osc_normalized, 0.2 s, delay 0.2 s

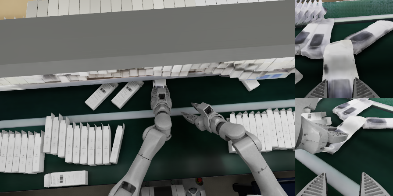R 455 -154 85, 58 40 -71, 57 -82 1, 60. L 606 -30 17, 80 -4 -59, -6 -100 0, 45. Camera 77 57 1313, 35 -1 -94, -7 -100 -2

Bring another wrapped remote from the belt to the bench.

[0.000, 0.000, 0.000, 0.000, 0.000, 0.000, -0.03, -0.006, -0.006, -0.017, 0.000, 0.000, 0.000, 0.34]
